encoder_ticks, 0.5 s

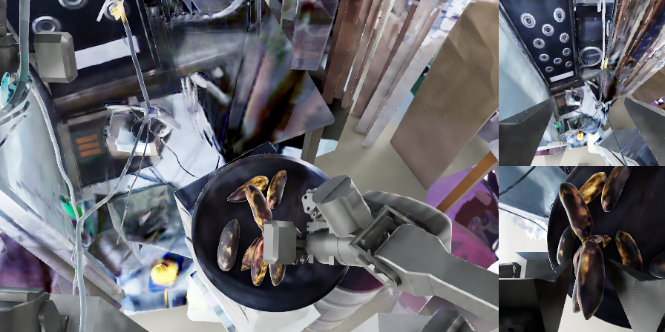R joints 47 64 27 -14 -14 45, 160 -74 71, 24 61 -76, 20 -80 -57, 43. L joints 0 69 75 -43 -1 -1, 355 317 307, 80 3 -60, 3 -100 0, 86. Camera -81 -28 810, 46 3 -89, 6 -100 0
2587,2774,2350,1889,1893,2564,43,2053,2834,2902,1561,2033,2041,86

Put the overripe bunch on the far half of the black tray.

2601,2852,2342,1978,1902,2576,34,2053,2834,2902,1561,2033,2041,86
